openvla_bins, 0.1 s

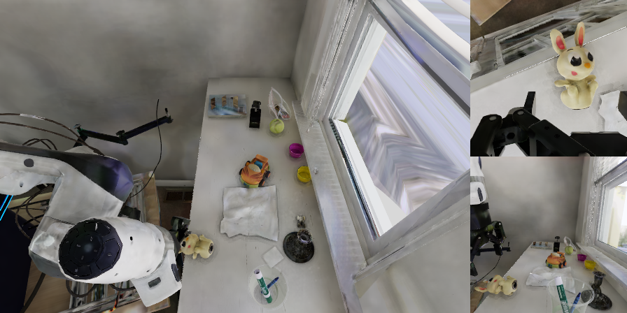R -137 239 592, 11 38 92, 30 -89 34, 86. Camera 720, 0 -63 -77

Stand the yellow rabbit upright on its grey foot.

128 128 128 128 128 128 250
